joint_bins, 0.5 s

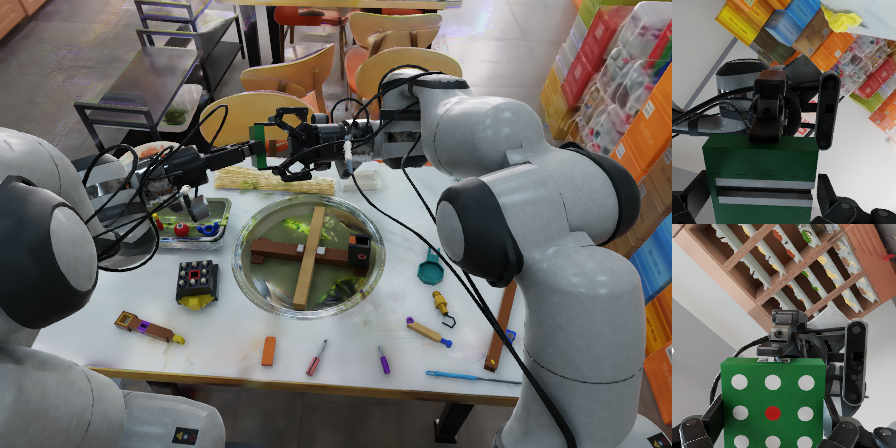R joints 21 30 -3 -99 98 81 -1, 513 200 391, -35 92 16, -62 -10 -78, 79. L joints -2 -9 22 -146 -96 95 -79, 518 195 393, 48 -87 5, 72 36 -59, 89. Camera -120 -2 952, 63 5 -78, 8 -100 0

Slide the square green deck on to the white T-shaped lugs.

129 128 127 128 128 128 128 110 128 127 128 126 127 130 130 255
